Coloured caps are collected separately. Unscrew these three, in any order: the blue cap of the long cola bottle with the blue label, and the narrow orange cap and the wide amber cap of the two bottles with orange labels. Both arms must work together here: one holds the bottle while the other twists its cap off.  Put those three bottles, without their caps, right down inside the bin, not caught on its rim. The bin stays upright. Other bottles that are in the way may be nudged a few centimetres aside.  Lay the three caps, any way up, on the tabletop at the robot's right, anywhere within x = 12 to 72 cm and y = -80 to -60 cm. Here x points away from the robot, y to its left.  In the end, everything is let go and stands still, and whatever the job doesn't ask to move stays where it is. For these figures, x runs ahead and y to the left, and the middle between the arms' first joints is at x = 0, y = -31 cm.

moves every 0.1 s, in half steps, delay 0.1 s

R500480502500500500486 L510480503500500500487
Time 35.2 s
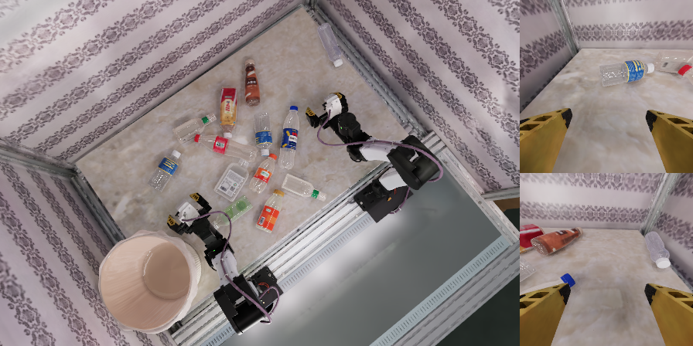C581 R553823364453534582585494552093 L429824268432539561569506573093

R500462502502500500486 L520460506500500500487
R498422500500500502492 L551432509496508500493
R492382499499498506500 L575406511492514499500
R483380490489496511500 L586418504484520497500
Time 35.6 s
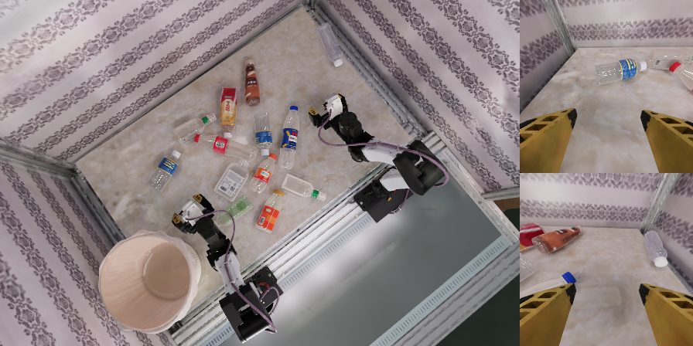C581 R554819363454535581585493552079 L434819269435541564572507569081

R480410474475494512500 L587454490474524494500
R483468468467492505500 L560498479469518491500
R480494458459490504500 L563518473465522491500
R476492454457488508500 L572510476464530493500
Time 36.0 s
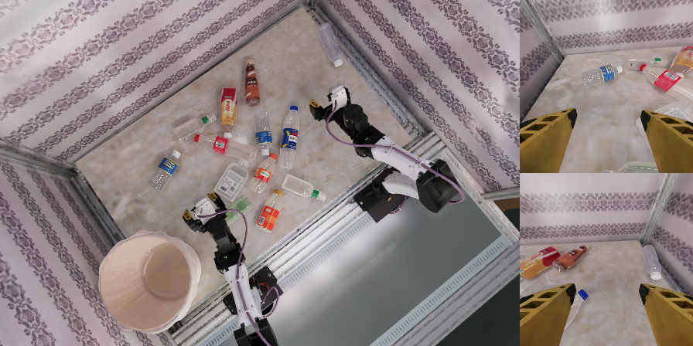C581 R552804362451537579585502552079 L447810269444547568580510560081

R468474449457488514500 L590494480468540493500
R465460447458488520500 L594486480470544493500
R465466443456488520500 L593492474468546493500
R467474441454488520500 L593502466467546491500
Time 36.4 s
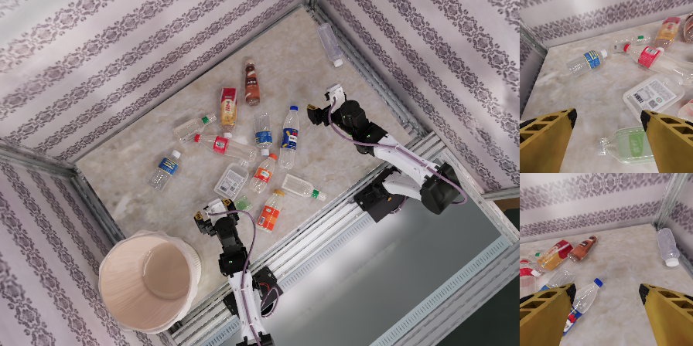C581 R548802356446550568583516554079 L459811266457559568589514543081

R467476439454488520500 L594504462467548491500
R465474439454490520500 L596502458469548491500
R463472439454490518500 L594500456471550491500
R463472439454490518500 L593498452473550490500
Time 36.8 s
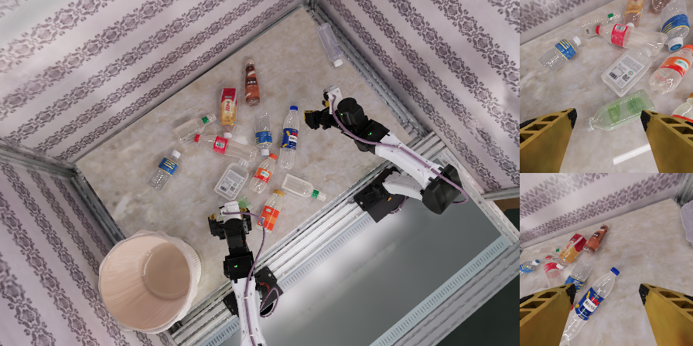C581 R544801349440559554579534552079 L473813262476572565597515520081

R463476439452490516500 L589496448473548490500
R465484439451490514500 L589494446473548490500
R474488452463492511500 L566492460481536492500
R476486454465492511500 L558492459483534492500
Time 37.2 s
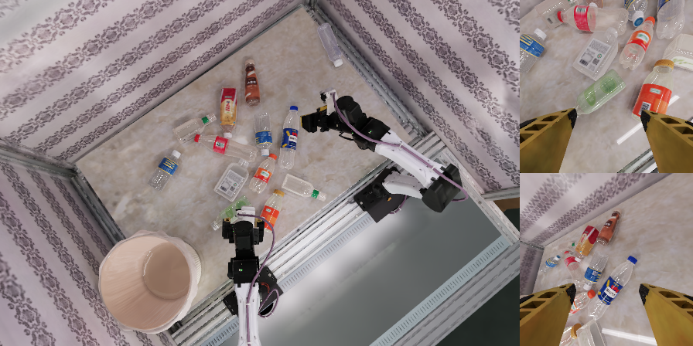C581 R540798342434564539574549546079 L485814255493581558599511496081

R476484456467492509500 L552492460485532493500
R474478458469492509500 L554488461487532491500
R477478468477492508500 L541484471493526493500
R481480470479494508500 L536484473493522493500
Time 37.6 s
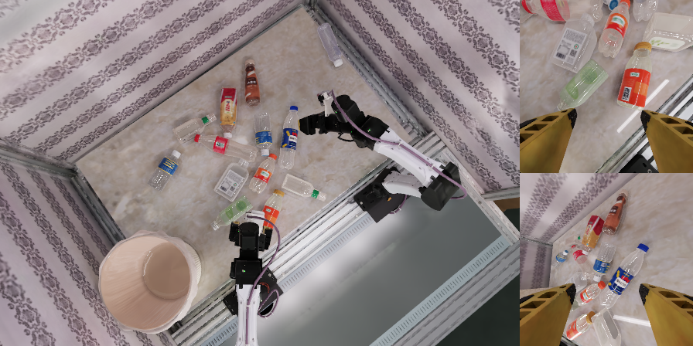C581 R537798337432567529572557539079 L492816250503586551598507482081

R482482472481494506500 L532482477495520494500
R482480472483494507500 L532480477495520494500
R482478474485494507500 L530482479495518494500
R484478477487494507500 L528482480496518496500
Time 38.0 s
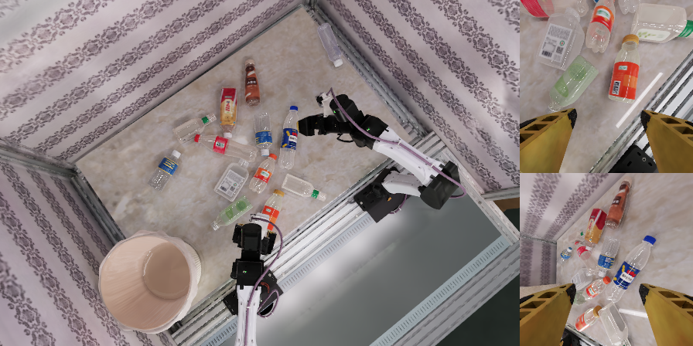C581 R536798335430568523571561535079 L496816247509588547597504475081

R484480479487494507500 L528484482496518496500
R484480481487494507500 L526484482496516496500
R484480481487494507500 L524482482496516496500
R485478483492494505500 L519482486498512496500
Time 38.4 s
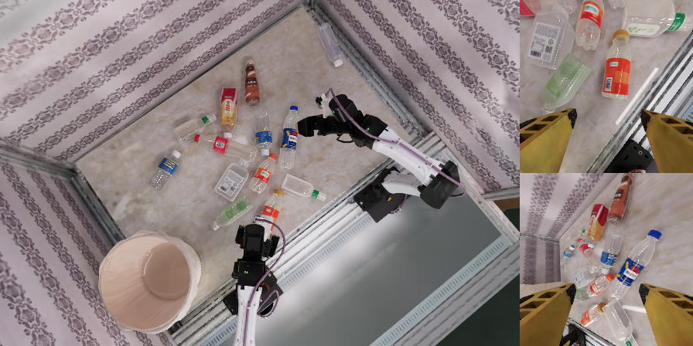C581 R535798333429568519570564532079 L499816246512589544595502470081

R487478485494494505500 L515482489500510496500
R489480487495494506500 L511482493500508496500
R489480489496496504500 L511482493500508496500
R491482491498496504500 L508482495500508496500
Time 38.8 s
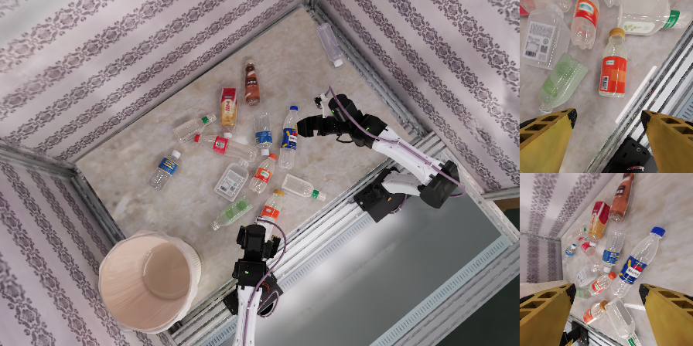C581 R535798332429568517569565532079 L500816245514589543595501468081

R491482491498496504500 L508482495502506498500
R493484491 L506486497
R495490494 L504492496
R496496496 L502496496
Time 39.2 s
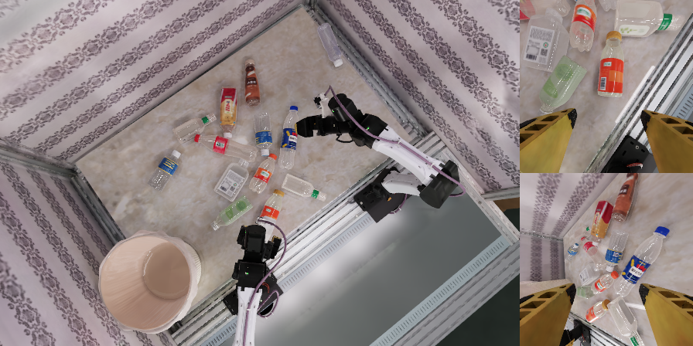C581 R534796331428567516568566532079 L500814244515589543594500466081

hold
hold
hold
hold
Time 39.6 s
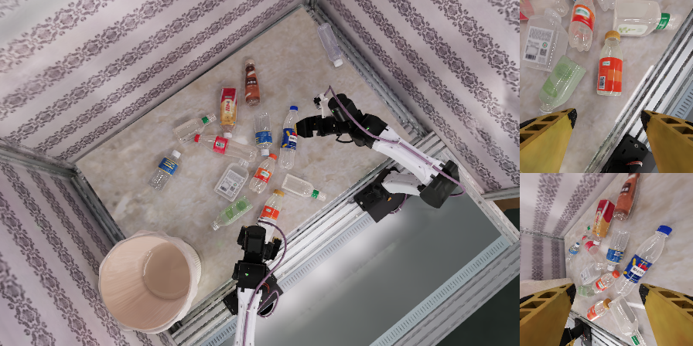C581 R533795331427567515568566532079 L501814244516589543594500465081

hold
L505512512500502500500
L508526523500506500500
L513550537500506500500
L516574548500508500500
L515578539500506500500
L513578537
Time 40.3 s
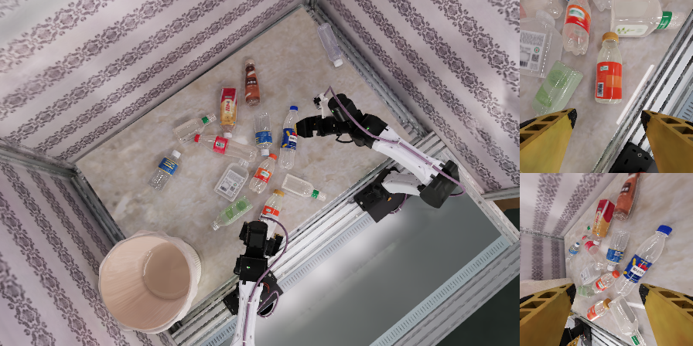C581 R533795331427567515568566532079 L503819248517590541592500462081

L513572537506502499500
L511568535506502499500
L506554527
L506544525506498499500
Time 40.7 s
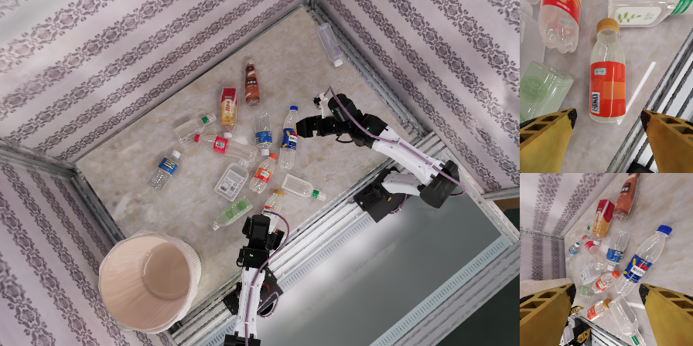C581 R533795331427567515568566532079 L504829251518590539592500460081

L506542523506498499500
L507546517
L503546512
L501540512
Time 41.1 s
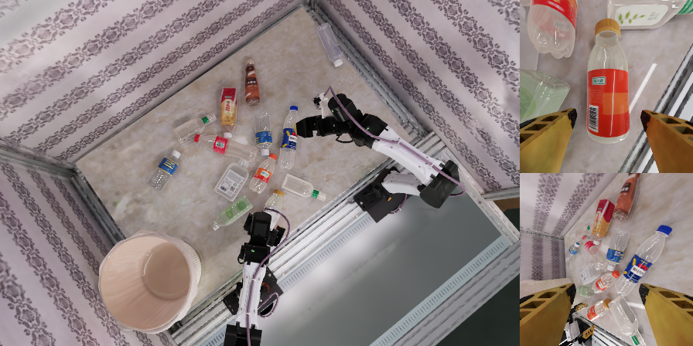C581 R533795331427567515568566532079 L506833254519589541591500459081

L499538510
L499538506
L500540504
L498538502
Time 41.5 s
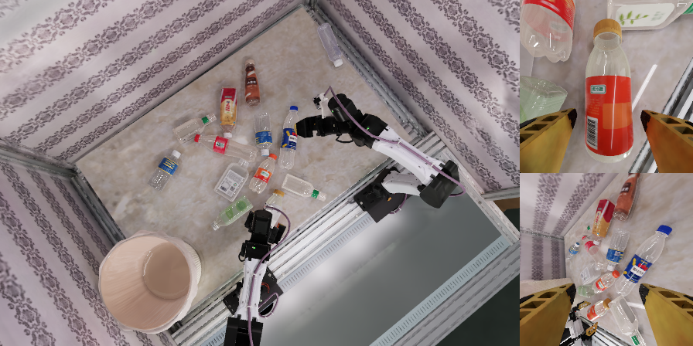C581 R533795331427567515568566532079 L506836257519589542591501458081

L496534498498494500500
L496528496498494500500
L495524494496494500500
L495524494496494500500
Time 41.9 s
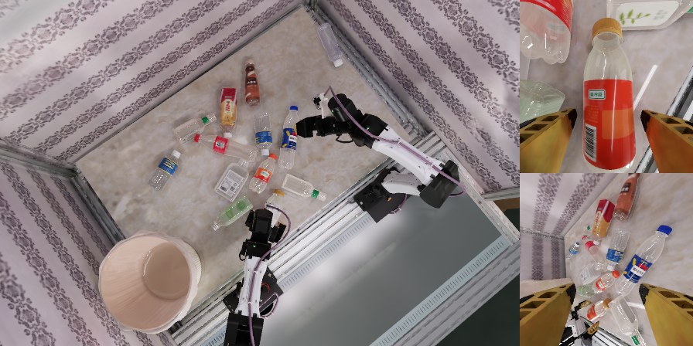C581 R533795331427567515568566532079 L507837257519588543591501458081

L495526492496494500500
L495526492496494500500
L495522492496494500500
L496512498
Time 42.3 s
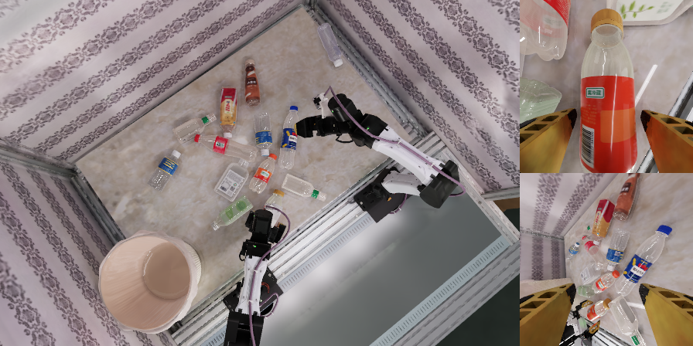C581 R533795331427567515568566532079 L507840257519589542591500459081

L496504502
L496502502
L496502500
L496502498
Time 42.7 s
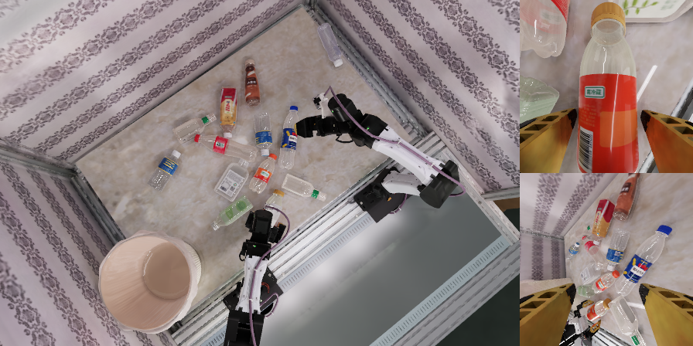C581 R533795331427567515568566532079 L507840257519589542592499460081

hold
hold
L498500498500500502460
L498500498498500502460
L498500498498500502460
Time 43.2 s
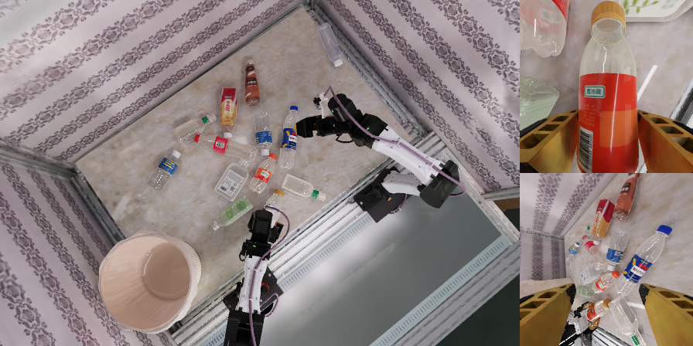C581 R533795331427567515568566532079 L506840257519589542592499460060

L498500498498500500460
L500500498498500500460
L500500498498500500460
R497498494494500501500 L502476498
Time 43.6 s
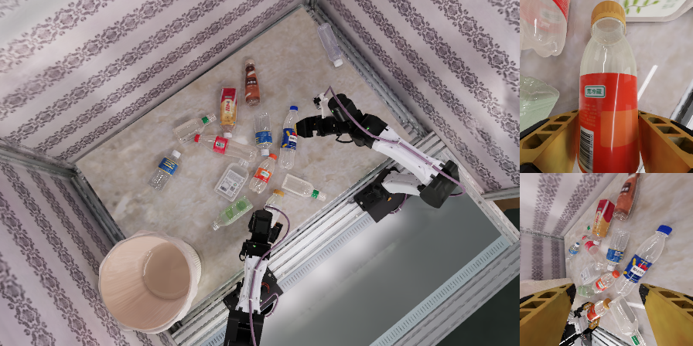C581 R533795331427567515568566532079 L506840257519589542592500460058

R493496487488498503500 L500454498
R488494479482496504500 L498424504502502500490
R483492468475494506500 L495400516510504501490
R483490460469492505500 L494388522514508501490
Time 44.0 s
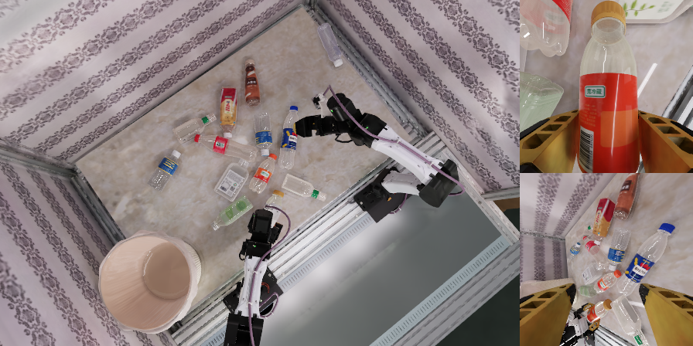C581 R532795330427567513567568529079 L506836256518589541592499460058

R489494465474492504500 L495420512510508501490
R489494461470492503500 L486432523518514504490
R488494455466492503500 L483436535526522504490
R488496455468492501500 L484434543528522502490
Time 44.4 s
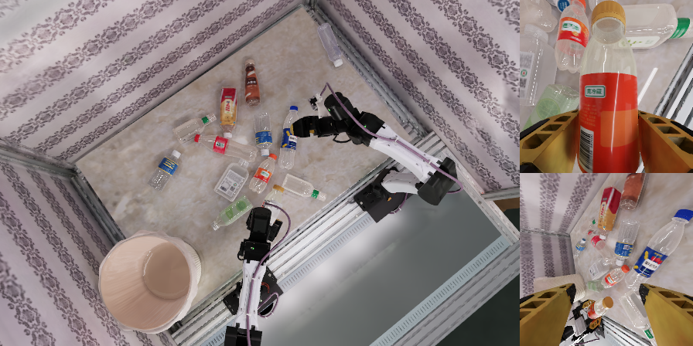C581 R529794327424565505564573523079 L504825259518587545591503458058

R486492451464490503500 L489424561540528501490
R487492447458490502500 L490422573548534502490
R483488442453488504500 L486422587556538503490
R481486438451488504500 L485418599562542505490
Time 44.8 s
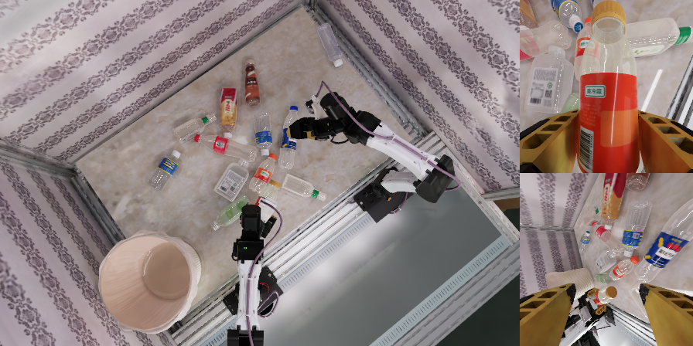C581 R526792322423564494562577515079 L499821265520583553587510452058

R482484434450488502500 L487420603566544508490
R483482436450488502500 L487422601566542508490
R492486451460490501500 L497426580556536507490
R496488455462490501500 L498428572554534507490
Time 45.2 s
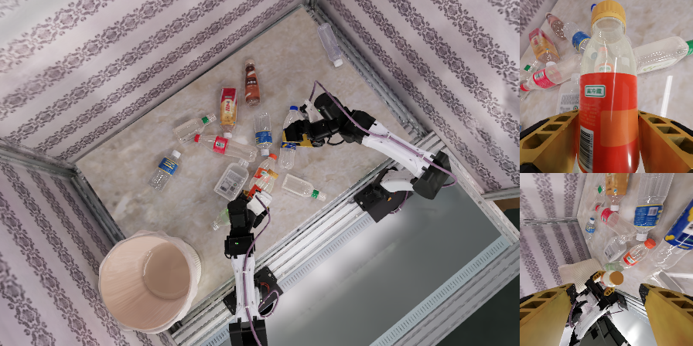C581 R522790316422559479560580502079 L495817276526571565580522444058

R496488457464490499500 L498432564552532507490
R494486457464490499500 L493436562550528506490
R497488462470490499500 L498442550544524504490
R501490466472492498500 L500446542540522505490
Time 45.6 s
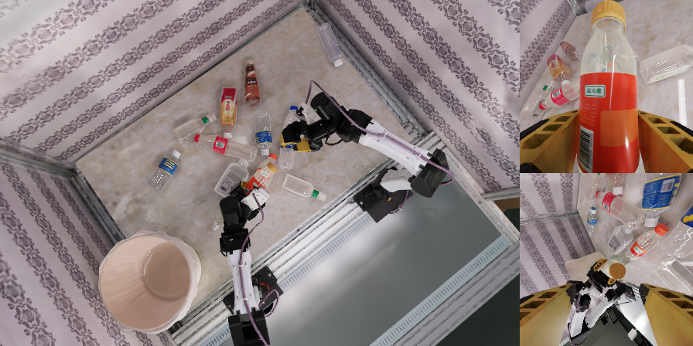C581 R520788312422555470559580493079 L493813283531561573574533441058

R501492468474492498500 L501450538536522505490
R501492470476492498500 L499456534534520505490
R501492470476492498500 L497460532532518505490
R500492472478492498500 L497458530532518505490
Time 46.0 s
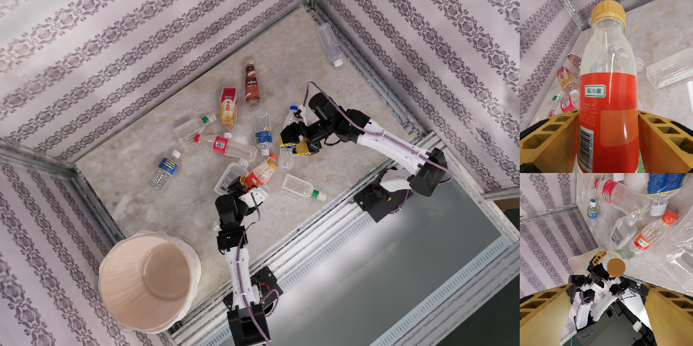C581 R519787310423552465559580488079 L492811286534554577570540441058

R500490472478492498500 L498460528532518505490
R502492474480492498500 L500462524528516504490
R504494478482492498500 L502466518524514502490
R506496480486494499500 L505468512520512502490
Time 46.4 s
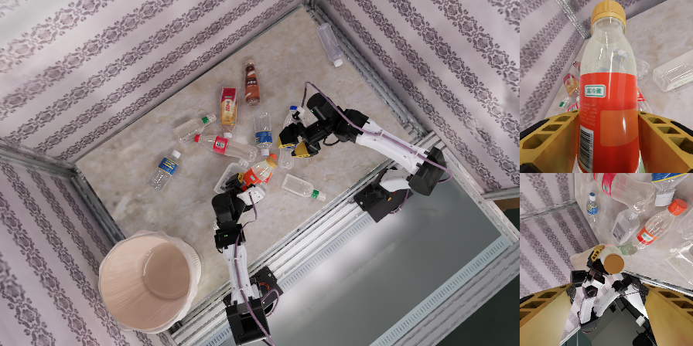C581 R519786308423550461560579485079 L490809289536549579567545441058

R506496482488494499500 L505472510516512501490
R505496484490494499500 L505476508514510501490
R507496485490494499500 L503476508514510501490
R505498486492496497500 L503478508512506501490
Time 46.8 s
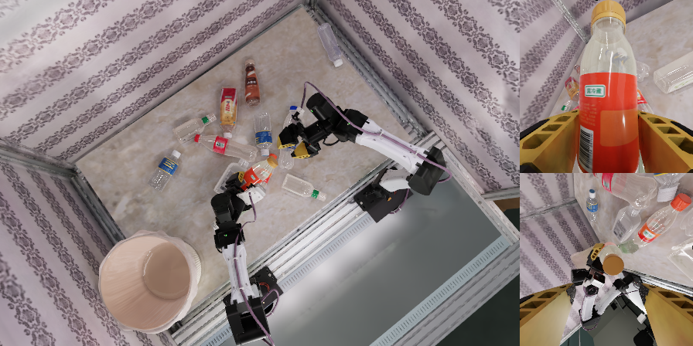C581 R518786307423549459559579483079 L491808290538546580566547441058

R505500490494498497500 L501484506508504501490
R503500494 L502490504
L500494502
hold
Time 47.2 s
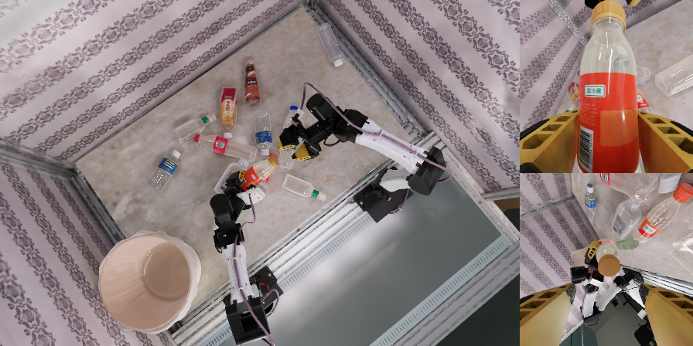C581 R519786306424548456560578482079 L491806290540543581564550441058

hold
hold
hold
hold
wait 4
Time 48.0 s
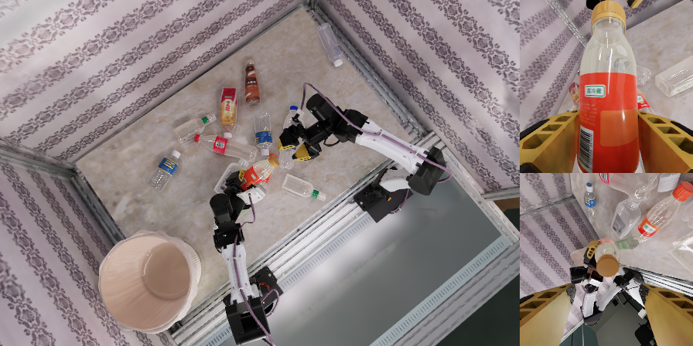C581 R519786305424548456560578482079 L491805291540543581564550442058

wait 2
R484510495496498500500
R473518490494498501500
R471520491494498501500
R468520493
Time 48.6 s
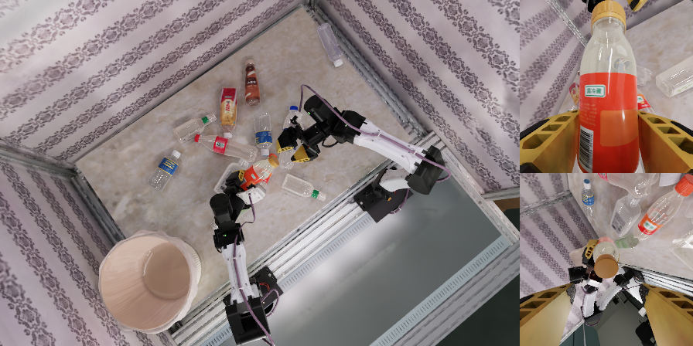C581 R517787304425548454561576481079 L491805291540542581564550442058

R470520493
R473524492
R474526496
R478528502
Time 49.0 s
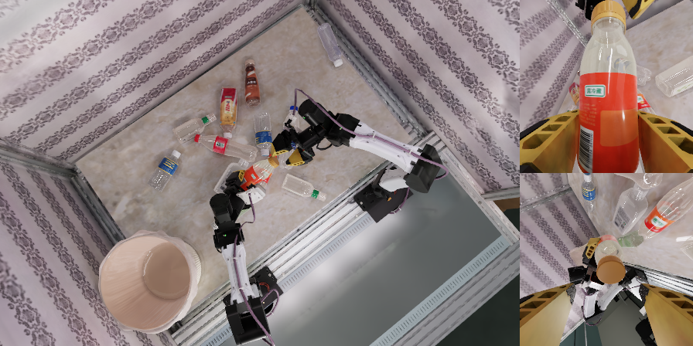C581 R514787301426546452561577480079 L491805291540543581564550442058

R480528504
R480530504504504500500
R480530504504504498500
R483528507504504498500
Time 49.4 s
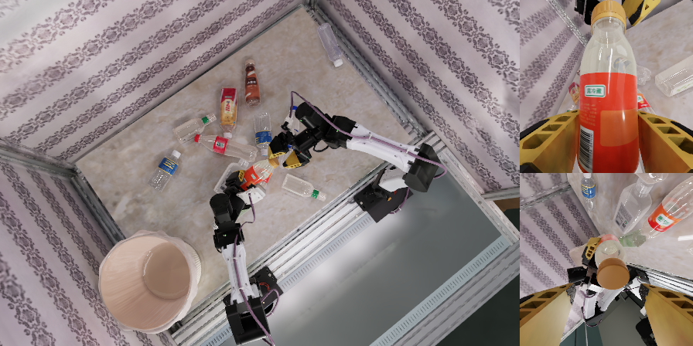C581 R511788299426546451560577480079 L491805291540543581564550442058

R489524509504506498500
R491520511506506501500
R493520511506506501500
R495520510504504500500
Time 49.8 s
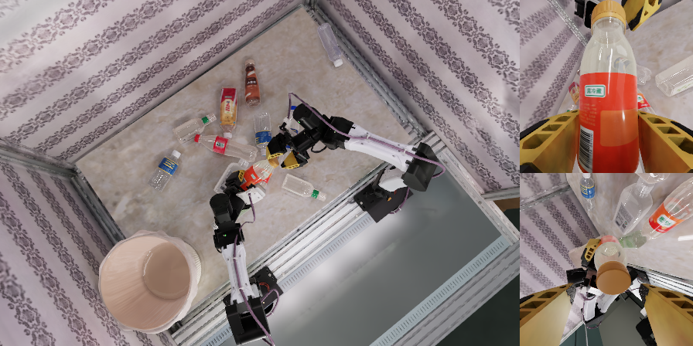C581 R510789299426546451561577480079 L491805291540543581564550442058

R495520510504504498500
R497516508
R495510508
R498508504
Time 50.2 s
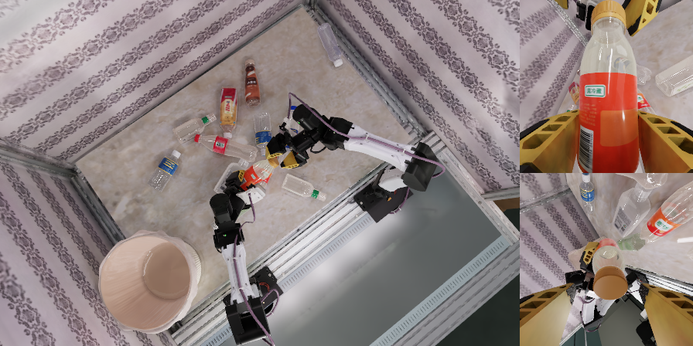C581 R510791300425547453561577480079 L491805291540543581564550442058

R500504502
hold
hold
hold
R500500500500500500460
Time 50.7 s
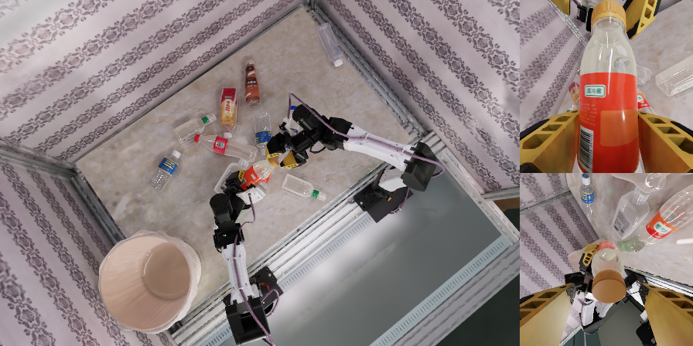C581 R510792300425547454561577480079 L491805291540543581564550442058

R500500500500500500460
R500500500500500500460
R500500500500500500460
R500500500500500500462
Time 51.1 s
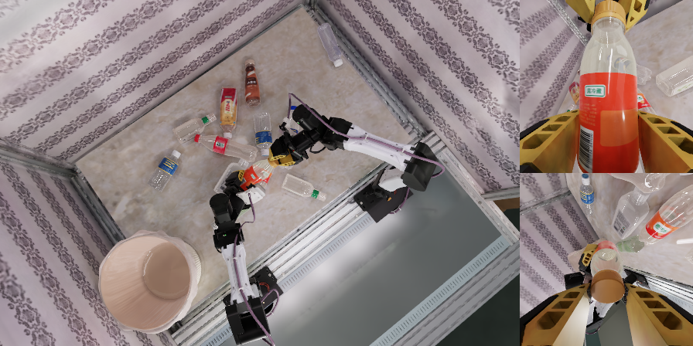C581 R510792300425547454561577480039 L491805291540543581564550442058

R500498500500500500462
R500498500500500500462
R500500500534480521490
R500498500569458542490
R500498500599440561490
